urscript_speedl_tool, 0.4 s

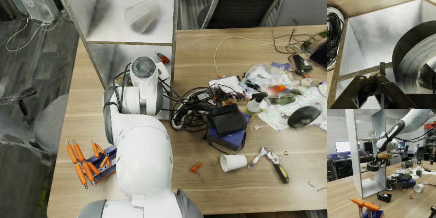R -82 813 514, -7 93 36, -95 -17 25, 57. Camera 1155, 0 89 46, 100 0 0

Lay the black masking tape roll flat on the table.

speedl(in_tool([0.000, 0.000, 0.001, 0.01, 0.00, -0.02]), a=5)
rq_move(255)
